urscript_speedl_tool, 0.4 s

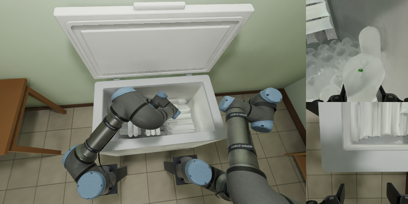R 545 837 262, 0 100 0, -11 0 99, 64. L 136 1210 465, 38 83 40, 6 -45 89, 47. Camera 1688, 5 92 39, 100 -5 0

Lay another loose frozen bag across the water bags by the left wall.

speedl(in_tool([0.000, 0.000, 0.000, 0.00, 0.00, 0.00]), a=5) # right
rq_move(67) # right
speedl(in_tool([-0.011, 0.022, -0.043, 0.11, 0.26, 0.12]), a=5) # left
rq_move(238) # left
